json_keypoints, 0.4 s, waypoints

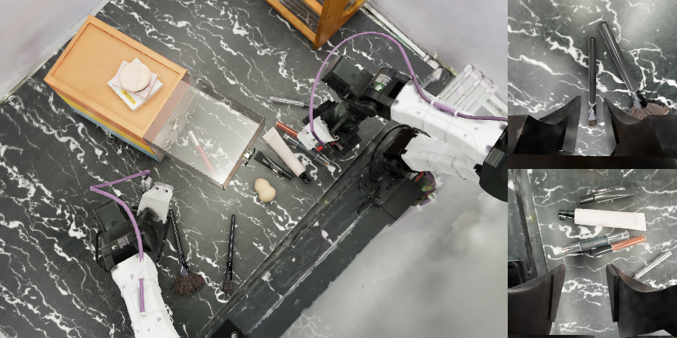R 157 -205 87, 11 62 -78, 99 -8 7, 56. L 267 209 54, 15 -28 -95, -87 -49 1, 29. Camera 46 119 1264, 14 -15 -98, -71 -70 0
{"right": {"points": [143.9, -279.7, 180.0, 118.9, -202.3, 84.1, 194.1, -208.2, 89.5]}, "left": {"points": [248.6, 242.9, 167.4, 245.5, 196.7, 54.0, 288.4, 220.9, 53.7]}}

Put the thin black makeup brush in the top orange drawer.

{"right": {"points": [141.2, -278.5, 179.9, 114.2, -198.5, 86.5, 189.9, -204.5, 90.4]}, "left": {"points": [248.2, 242.7, 167.4, 245.1, 196.1, 54.0, 288.6, 220.7, 53.7]}}
